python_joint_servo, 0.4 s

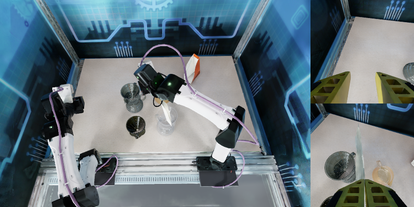R joints 56 100 105 -51 27 23, 318 35 308, 71 27 -65, 37 -93 2, 0. L joints 22 43 52 -43 10 6, 249 372 268, 81 15 -57, 17 -98 0, 35. Camera -157 -12 941, 49 2 -87, -1 -100 -2
right.servo_j([0.979, 1.741, 1.828, -0.889, 0.466, 0.394])
right.gripper.move(0.000)
left.servo_j([0.379, 0.752, 0.903, -0.757, 0.169, 0.106])
left.gripper.move(0.035)

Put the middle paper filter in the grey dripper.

right.servo_j([1.003, 1.816, 1.913, -0.890, 0.362, 0.370])
left.gripper.move(0.036)
